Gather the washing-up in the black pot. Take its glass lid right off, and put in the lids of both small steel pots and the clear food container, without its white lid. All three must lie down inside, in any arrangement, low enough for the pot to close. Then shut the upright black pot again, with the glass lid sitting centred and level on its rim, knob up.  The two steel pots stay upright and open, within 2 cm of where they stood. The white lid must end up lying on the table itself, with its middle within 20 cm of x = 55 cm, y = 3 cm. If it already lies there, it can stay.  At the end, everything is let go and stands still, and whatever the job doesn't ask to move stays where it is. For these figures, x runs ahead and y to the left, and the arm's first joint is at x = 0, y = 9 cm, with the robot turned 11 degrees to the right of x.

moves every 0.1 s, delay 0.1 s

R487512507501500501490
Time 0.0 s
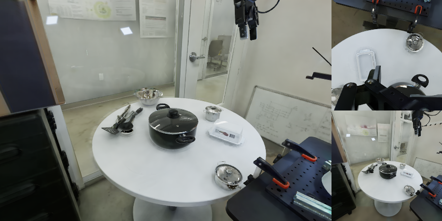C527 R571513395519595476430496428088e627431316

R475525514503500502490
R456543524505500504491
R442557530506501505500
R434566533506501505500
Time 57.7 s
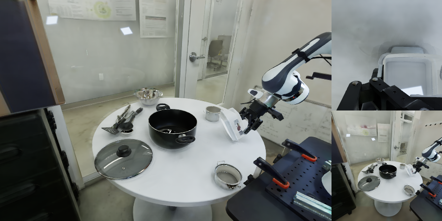C527 R596619426450586495506498400080e671475374

R499512504
R499512504
R499512504
R499512504
R499511504
R499511504
R499511504
R499511504
R499511504
R499511504
R500515502
R501518500
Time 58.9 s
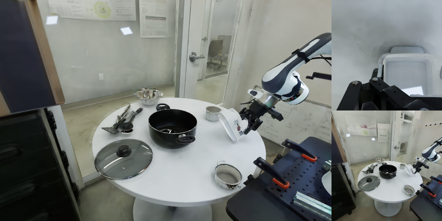C527 R596620426449586495507498400080e671475374

R501520498
R501520498
R501521497
R502524495
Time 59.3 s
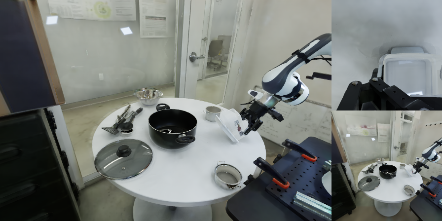C527 R597620426450586495507498400080e671475374

R502526494
R502527493
R500526493
R496523492
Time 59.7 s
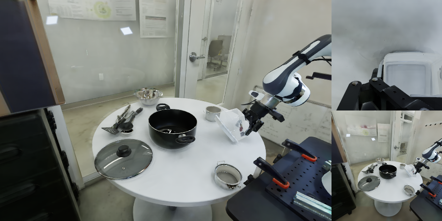C527 R598621426450587496507499400080e672476374

R495521493
R494521493
R494521493
R494521493
R494521493
R494521493
R493514495500498500490
R493508496500498498490
R490505497501498494490
R488502497501498490490
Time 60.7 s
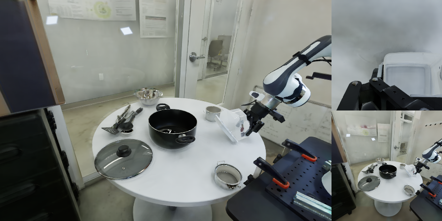C527 R599622426450587496507500400080e670475375

R486500497501499484490
R485499496502499480490
R486498496502500476490
R486496495503500473490
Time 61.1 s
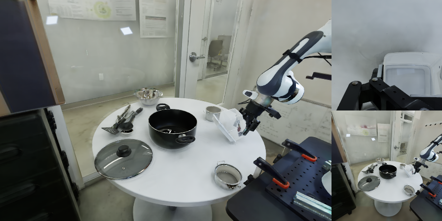C527 R595621426462592496509499400080e659470379

R500500500500500500490
R500500500500500500490
R499498501
R497498501
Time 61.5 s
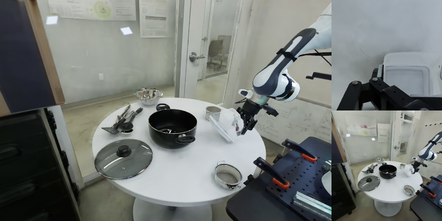C527 R594621426466594496509499400080e652467380

R496498501
R496498501
R495497500501500498490
R494496500502501495490
R492494500502501491490
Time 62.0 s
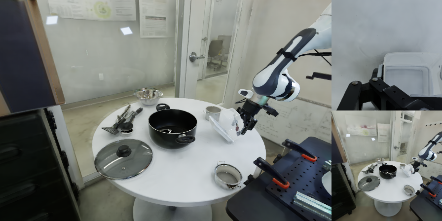C527 R594621426466594496509499400080e651466380

R493492501503500486490
R491491500504500482490
R490490499504500479490
R488490499504500477490
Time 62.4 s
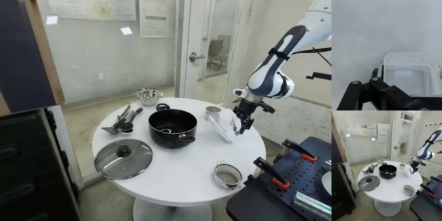C527 R592620426478597496509498400080e637462381

R488490498504501477490
R489491498504501476490
R491492499503501476490
R493493501503500477490
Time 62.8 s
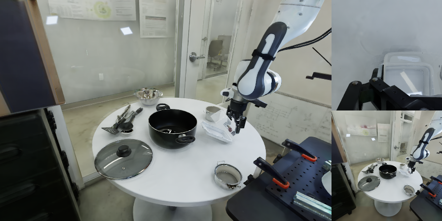C527 R588619425501600499509499400080e611457376

R494494502503500478490
R497492503502501482490
R499490504502501485490
R500485506502501490490
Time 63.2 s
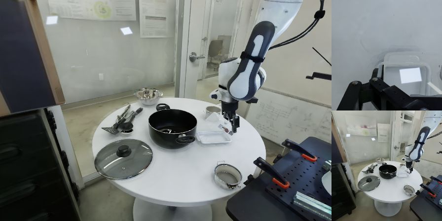C527 R585616424523597501509499400080e595456369

R501479506502501493490
R501469505501500495490
R500459503501500496490
R499465501
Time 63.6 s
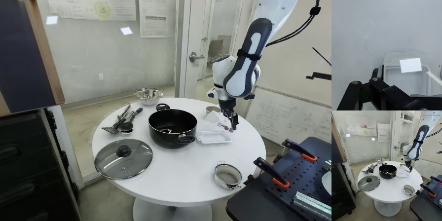C527 R585612425530595502509499400080e593455366

R498474499
R499486496
R500493494
R500496494
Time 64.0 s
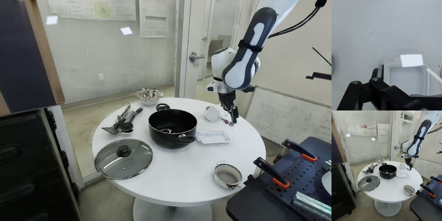C527 R585606427532595503509500400080e595451362

R500496495
R499496497
R499496499
R500497500
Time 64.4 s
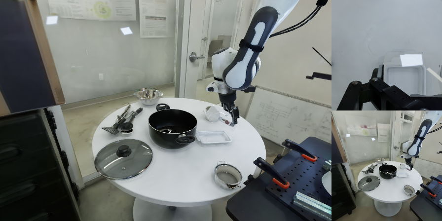C527 R585605426532595503509500400080e595450361

hold
hold
hold
hold
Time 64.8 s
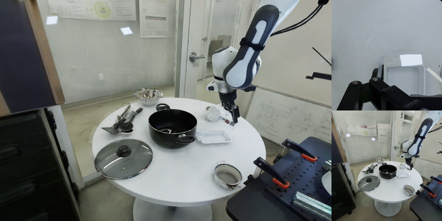C527 R585604426532595503509500400080e595450361

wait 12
R494491500500501499490
R489480500500503497490
R465471500499506494490
R441464499499509491490
R417464499499511489490
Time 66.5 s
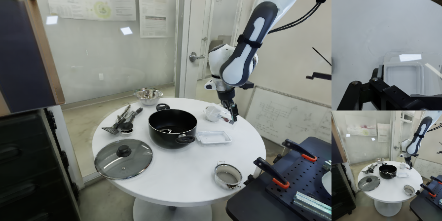C527 R582600425536593501505499400080e594449359

R405469498500512487490
R401480500499513486490
R401492502499514486490
R407508506498513486490
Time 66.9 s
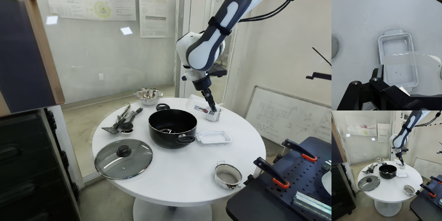C527 R560588423546589497496499400080e587451355

R413521508498513487490
R429540509498511488490
R443554510498510490490
R462567509499509492490
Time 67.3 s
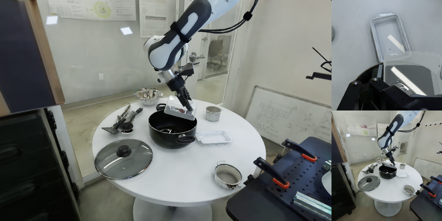C527 R533589422558581489483499402080e570470360

R475574508499508493490
R484567507499506495490
R488557506499505497490
R490542505499504499490
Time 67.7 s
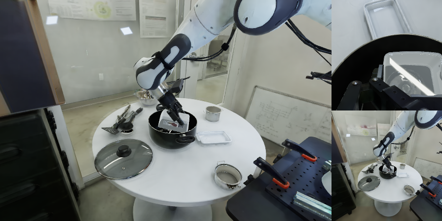C527 R528607422563576485477500403080e562492365

R491531505499503501490
R492522504
R493517502
R494512500
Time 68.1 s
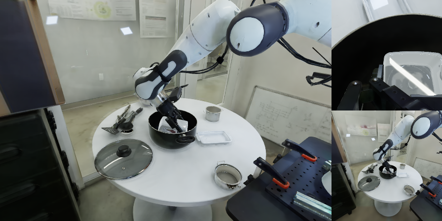C527 R527616424564575485476501403080e560503366

R495509499
R495507498
R496507498
R497506499
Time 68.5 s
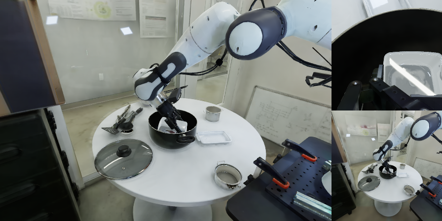C527 R526617424563576484475500403080e560505367

R499505500
R499503500
hold
hold
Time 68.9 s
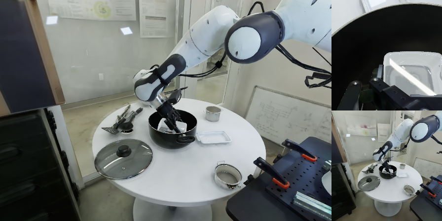C527 R525619424563576483474500403080e560507367

hold
hold
hold
hold
R501499499500500500514
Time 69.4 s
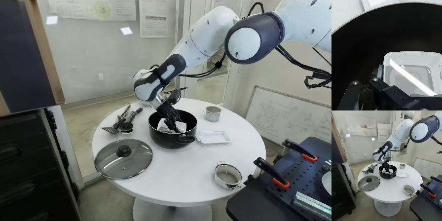C527 R525619424563576483474499403080e560507367

R501499499500500500509
R501499499500500500508
hold
hold
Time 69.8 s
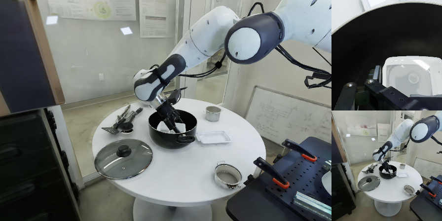C527 R525619424563576483474499403088e560507367

hold
hold
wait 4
R501485499
R500472500501500501500
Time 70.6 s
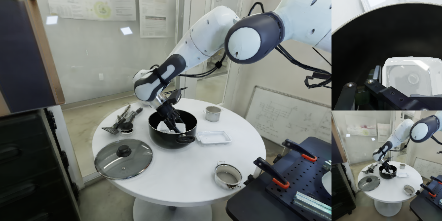C527 R525619424563576482474499404088e560506367

R493461496502500504500
R486454492502500507500
R466458480504499513500
R449465470505500517500
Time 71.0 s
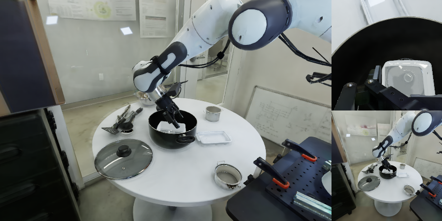C527 R522608423559579483473499404088e561497366

R435475460506500520500
R428482456507500521500
R425489456508500522500
R425492457508500522500
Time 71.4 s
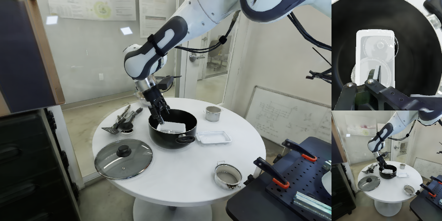C527 R501600412542590487474499404088e561484360

R425495459508501522500
R425496461507501523500
R428498465507501522500
R432500469506501520500
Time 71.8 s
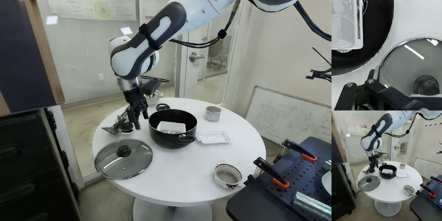C527 R477597397520598494474499404088e560479353

R446504477505501516500
R457509484505501513500
R473514494504501509500
R483518501503500507500
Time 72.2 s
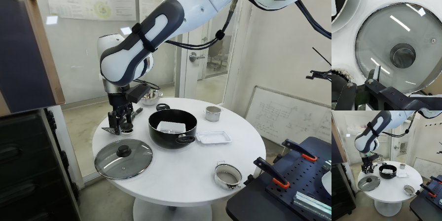C527 R461597388505600498473500404088e558478349

R490517505502500505500
R492513507501500503500
R493509507
R493507507
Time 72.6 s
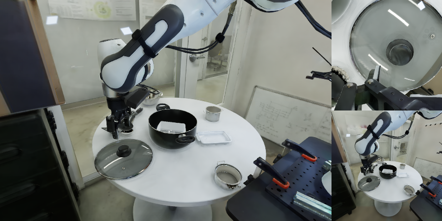C527 R459600387502600499473500404088e557479348

R493506507
R492506507
R493506506
R494505505
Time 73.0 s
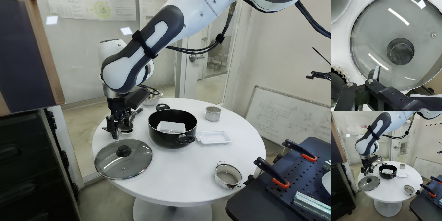C527 R459600388501600499472500404088e557480349

R495503504
R496501503
R497500502
hold
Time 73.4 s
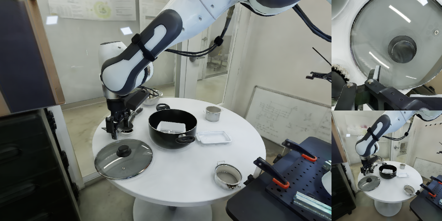C527 R458602389500600500472500404088e556481349

hold
hold
R502499499
R502499499
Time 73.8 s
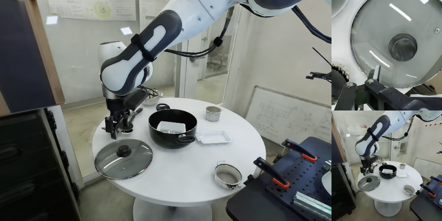C527 R457602389499600500472500404088e556482349

R502499499
R502499499
R502499499
R502499499
R502499499
R502499499
R502499499
R502499499
R502499499
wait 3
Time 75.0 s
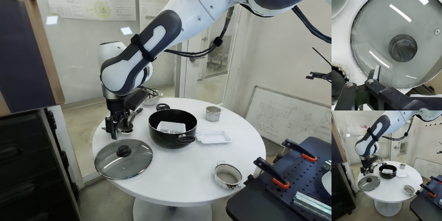C527 R457602389500600500473500404088e556482349

R503512500500500500490
R504526500500500500490
R504537501500500500492
R502543501
R498541502
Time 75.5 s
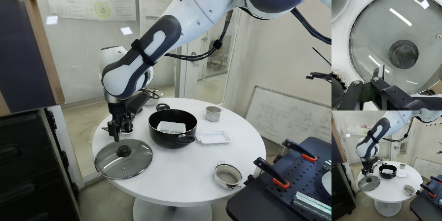C527 R460607388502600499473500404078e556484349

R494533503501500503500
R491526504502500504500
R489520505502500504500
R489517505502500503500
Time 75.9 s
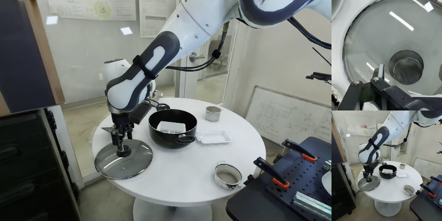C527 R462616388502600499473500404078e554488350

R489516504501500503500
R489515504501500503500
R490515504501500503500
R490516504501500503500
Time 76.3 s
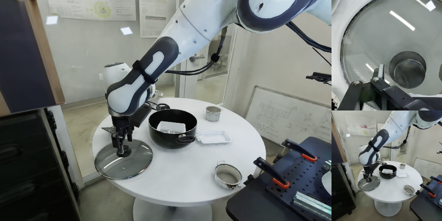C527 R461618388503600499473500404078e553491350

R490516504501500503500
R490513504502500504500
R490511504502500504500
R491508504502500503500
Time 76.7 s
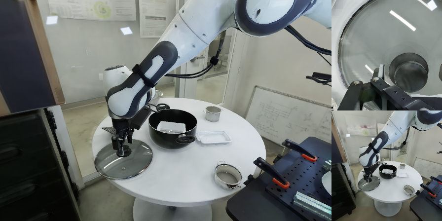C527 R461621388502600499473500404078e553492350

R491507504501500503500
R491506504501500503500
R491506504501500503500
R493506503
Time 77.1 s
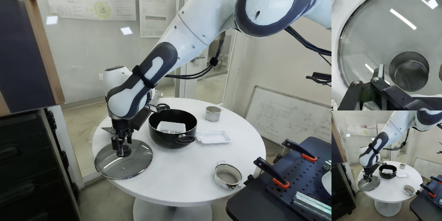C527 R460621388502600499473500404078e553493350

R495505502
R497503501
hold
hold
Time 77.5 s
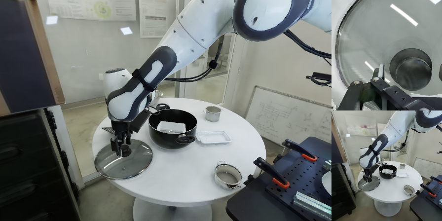C527 R459623389500600500473500404078e552495351

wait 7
R502499500
R502499500
R502500500
R502500500
R502500500
R502500499
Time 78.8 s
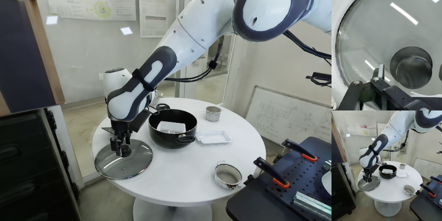C527 R458623389499600500473500404078e553495351

R502500499
R502500499500500500460
R502500499500500500460
R502499499500500500460
R501499500500500500460
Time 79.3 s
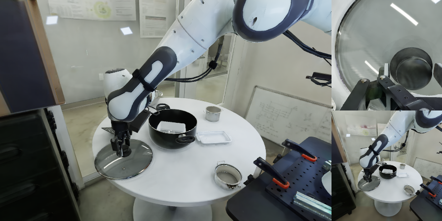C527 R459623389500600500473500404060e553495351

R500498500500500500460
R500498500500500500460
R500498500500500500460
R500498500501500500460
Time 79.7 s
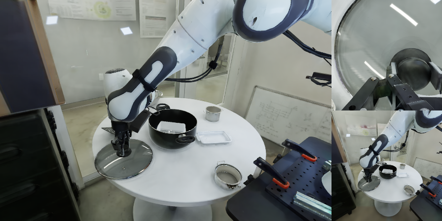C527 R459623389500600500473500404047e553495351

R500498500
R500498500
R500498500
R500498500
R499498501
R499498501
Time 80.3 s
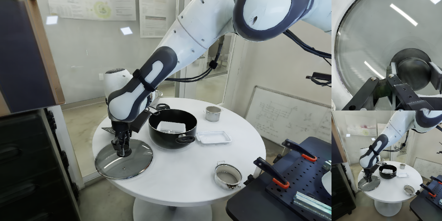C527 R459623389500600500473500404047e553495351

R499498501
R499498501
R499498501
R499498501
R499498501
R499499501
R499499501
hold
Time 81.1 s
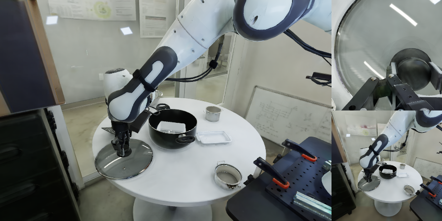C527 R459623389500600501473501404047e553494351

hold
R499483500
R499467500
R502440501
R506418501
R519412505
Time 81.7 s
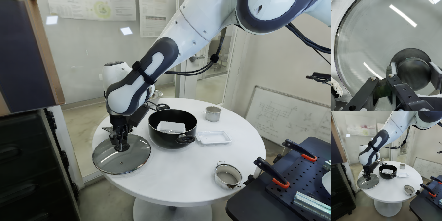C527 R457614390497600502473501404047e554489350

R531414509498500497490
R551432521497500497490
R566450531497499497490
R580471540497498497490
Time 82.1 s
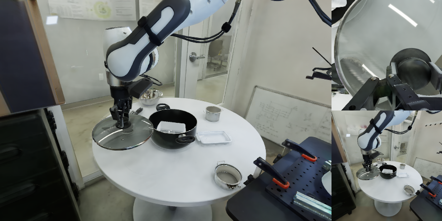C527 R462589395497600503471502404047e562472349

R587484545496498498490
R587494546497497499490
R583499546497497501490
R575503542498497502490
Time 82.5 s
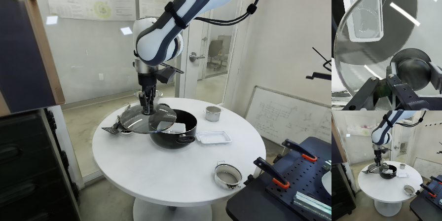C527 R488584412501600502470503405047e574460354

R568505539498497502490
R551507529498497503490
R536509522498497503490
R516510511498497504490
